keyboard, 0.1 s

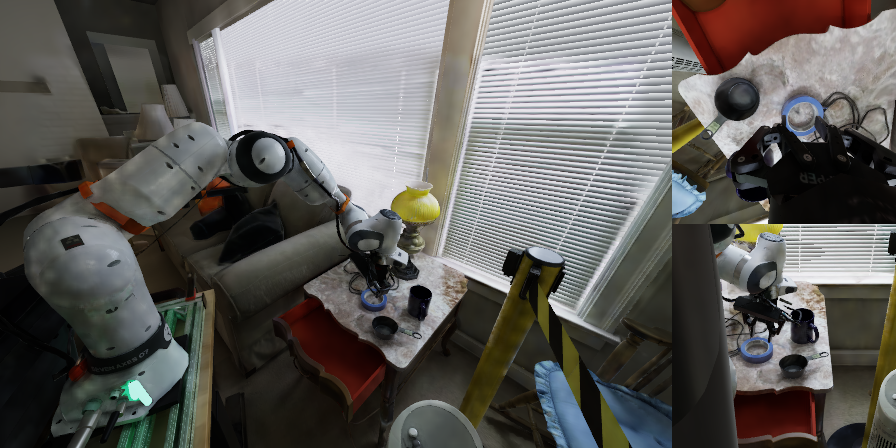R 148 648 710, -6 99 10, -40 -11 91, 55. Camera 744, 0 45 89, 100 0 0

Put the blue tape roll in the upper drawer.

> d3 w2 q1 l1 x1
